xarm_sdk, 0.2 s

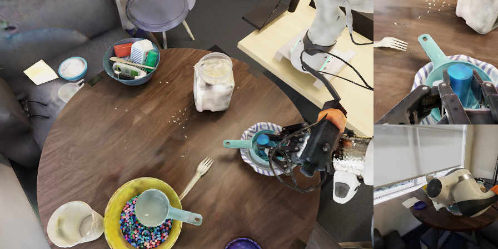R 583 156 64, 19 -76 -62, -96 -26 2, 30. Camera 886 207 626, -30 -35 -89, -74 67 -1
arm.set_servo_cartesian([583.2, 156.4, 64.4, 177.9, -51.4, -73.1])
arm.set_gripper_position(289)

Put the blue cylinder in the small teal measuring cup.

arm.set_servo_cartesian([582.1, 156.7, 62.7, 178.1, -51.4, -72.3])
arm.set_gripper_position(388)
